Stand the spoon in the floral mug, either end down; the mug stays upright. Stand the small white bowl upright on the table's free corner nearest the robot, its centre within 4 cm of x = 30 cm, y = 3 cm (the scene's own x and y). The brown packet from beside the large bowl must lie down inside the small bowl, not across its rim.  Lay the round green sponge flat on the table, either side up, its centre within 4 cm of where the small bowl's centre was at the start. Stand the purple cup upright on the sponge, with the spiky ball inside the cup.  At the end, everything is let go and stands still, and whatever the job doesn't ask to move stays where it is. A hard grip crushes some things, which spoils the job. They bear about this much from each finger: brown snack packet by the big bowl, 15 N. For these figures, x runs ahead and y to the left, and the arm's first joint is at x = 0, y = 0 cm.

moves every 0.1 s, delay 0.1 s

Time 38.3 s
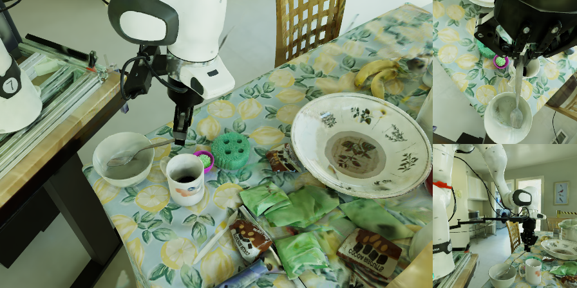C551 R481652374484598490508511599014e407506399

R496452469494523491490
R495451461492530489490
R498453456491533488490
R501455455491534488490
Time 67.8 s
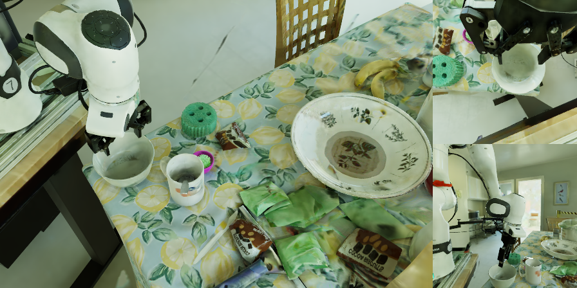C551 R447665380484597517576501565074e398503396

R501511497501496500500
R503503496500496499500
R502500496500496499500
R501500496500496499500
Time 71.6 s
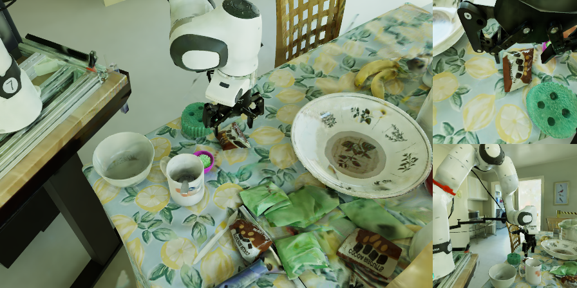C551 R511680402499600501595501530084e435527400

R498497499
R498498499
R498498499
R498499500
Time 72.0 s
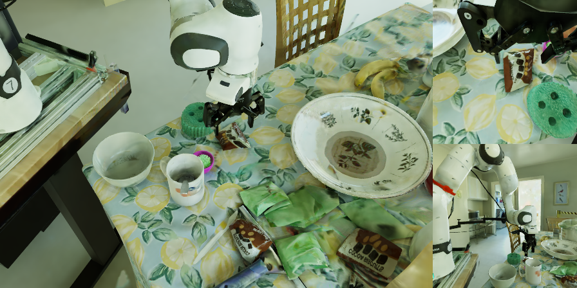C551 R511679402499600500595501530084e435527401

R497499500
R497499500
R497500500
R497500500
R498500500
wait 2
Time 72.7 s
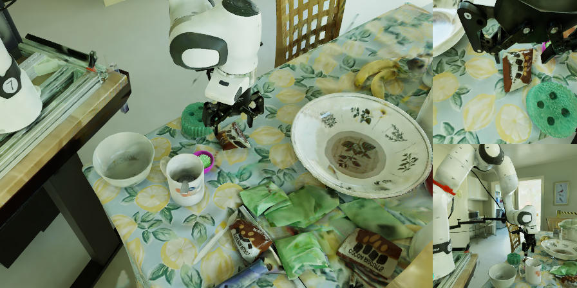C551 R511679402499600500595501530084e435527401

hold
R500509500
R499518500
R500525500
R502532500
R505534500
R507535500
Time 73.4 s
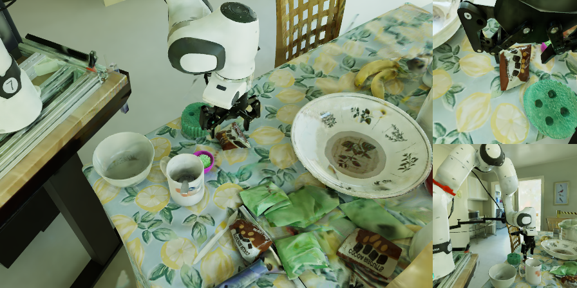C551 R509682402497600500595502530084e436528401

R510530500
R512526500
R512522500
R511521500
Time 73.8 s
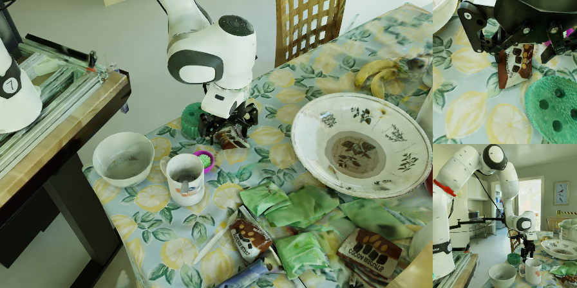C551 R508689402497600501595502530084e440532400

R510518500
R509516500
R508514500
R507514499
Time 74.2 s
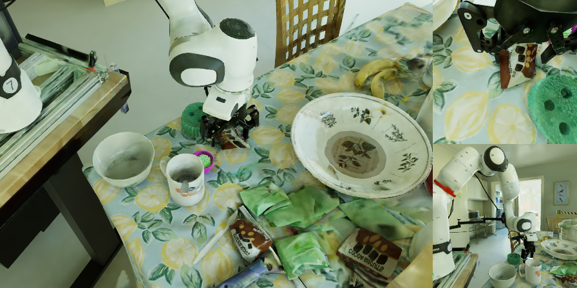C551 R509690402498600501595502530084e441533401

R508512500
R508510500
R507507501
R503506501
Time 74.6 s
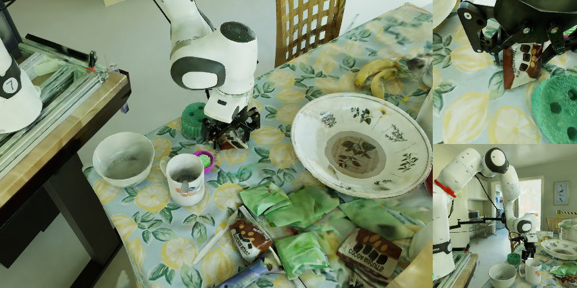C551 R510692402499600500595501530084e442535401

R500506500
R500500500
hold
hold
hold
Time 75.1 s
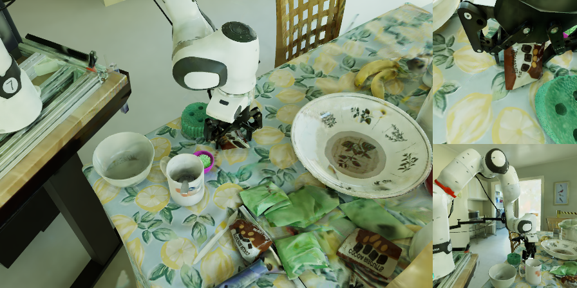C551 R511692402499600500595500530084e442536401

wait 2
R497498500
R495497500
R495497500
R495497500
R495497500500501501489
R495497500500501501489
R494497500500501501491
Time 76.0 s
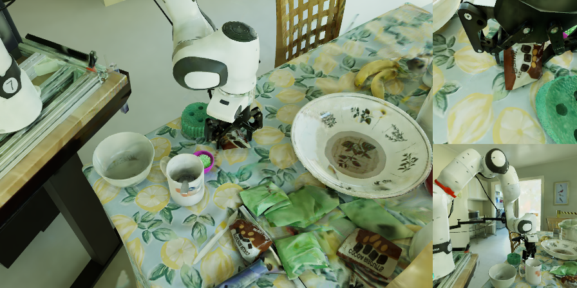C551 R512692402500600500595500531078e442536401

R491497500
R491497500
R491497500
R491494500
R491491500
R491488500
R491485500
R491485500
R491485500
R492485500
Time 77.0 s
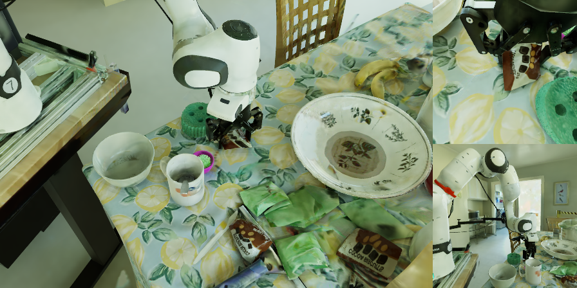C551 R512691402500600500595500531074e442535401

R492485500
R493487500
R495490500
R497495500
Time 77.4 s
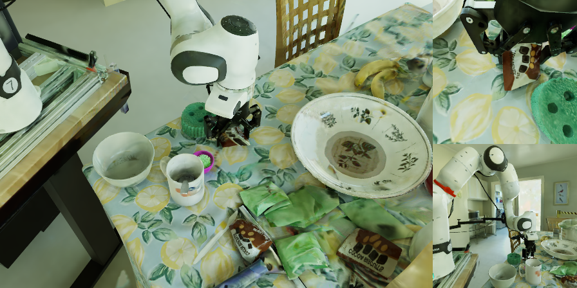C551 R511689401499600500595501530074e441533401

hold
R500502501
R501504501
R502503501
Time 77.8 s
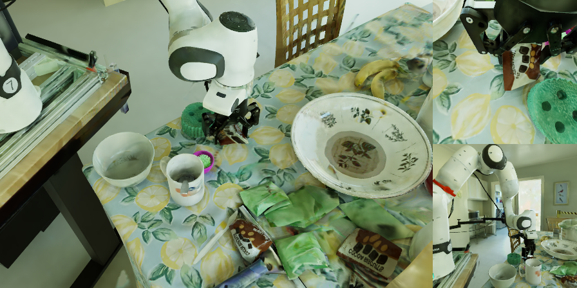C551 R509687401499600500596501529074e439531401

R502503501
R502503501
R502503501
R502503501
R502503501
R503502501
R503502501
R504501501
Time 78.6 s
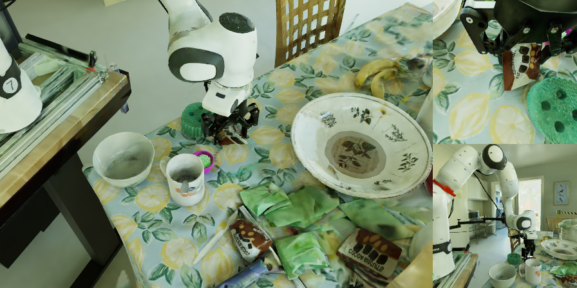C551 R509687401498600500596502529074e439531401

R503501501
R503501500
hold
hold
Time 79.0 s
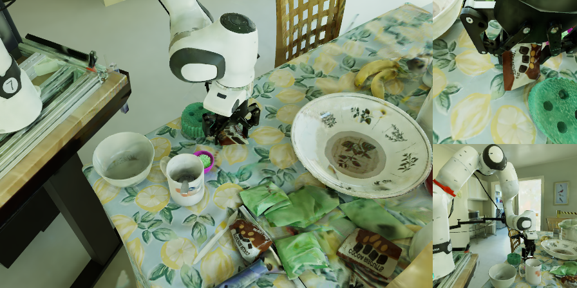C551 R510688402499600500596501529074e440532401

hold
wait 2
R500491500
R500483500
R497472499501499500500
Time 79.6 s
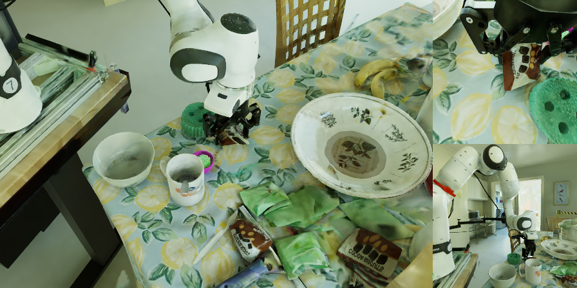C551 R510688402499600500596501530074e439532401

R492463498502497501500
R477455493503496502500
R461451487504495503500
R448451483504495504500
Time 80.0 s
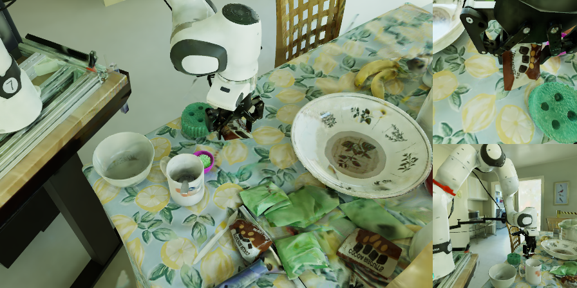C551 R511681401500600502595499532074e436527400

R439453480504495504500
R435456481503495504500
R433459482503496503500
R433461482502496503500
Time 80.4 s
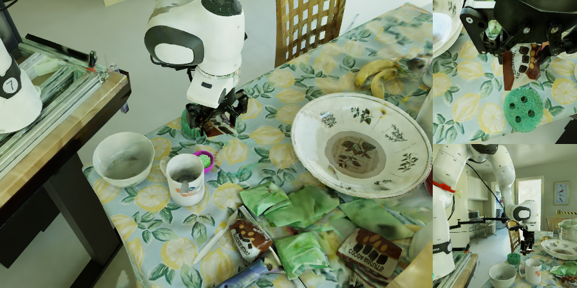C551 R501671396498600506593500536074e426518396

R433462482502496502500
R433464482502496502500
R433465482502496502500
R432468482502496503500
